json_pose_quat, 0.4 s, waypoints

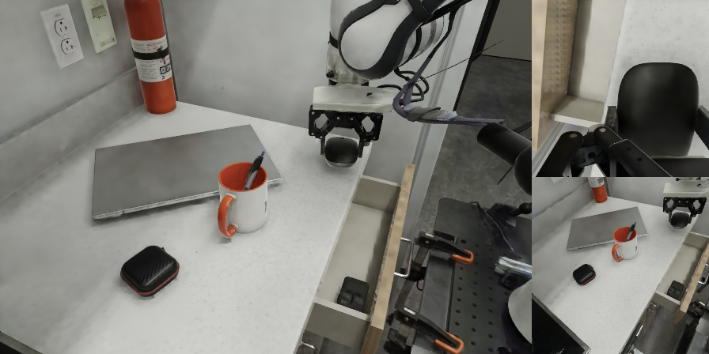R 420 -165 223, -3 -1 -100, 97 25 -3, 68. Camera 279 499 667, 34 -71 -61, -90 -43 0
{"arm": {"position": [0.420, -0.165, 0.223], "rotation": [0.008, -0.611, -0.791, 0.015], "gripper": 0.068}}

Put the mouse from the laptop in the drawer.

{"arm": {"position": [0.331, -0.182, 0.213], "rotation": [-0.001, -0.692, -0.722, 0.002], "gripper": 0.027}}
